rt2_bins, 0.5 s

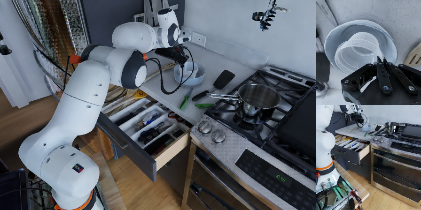R 720 426 79, 35 0 -94, -25 96 -10, 5. Camera 77 -434 720, 37 65 -66, 87 -49 -1

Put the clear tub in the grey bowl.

0 128 128 125 128 127 129 177
